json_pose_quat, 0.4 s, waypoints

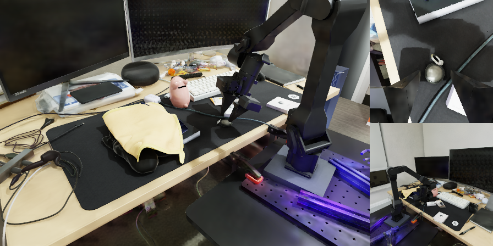R 58 259 37, -36 21 -91, 51 86 0, 50. Camera -550 -81 427, 65 55 -52, 65 -76 -1
{"arm": {"position": [0.058, 0.259, 0.037], "rotation": [0.206, -0.257, -0.943, -0.055], "gripper": 0.050}}

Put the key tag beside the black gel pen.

{"arm": {"position": [0.059, 0.259, 0.016], "rotation": [0.206, -0.255, -0.943, -0.054]}}
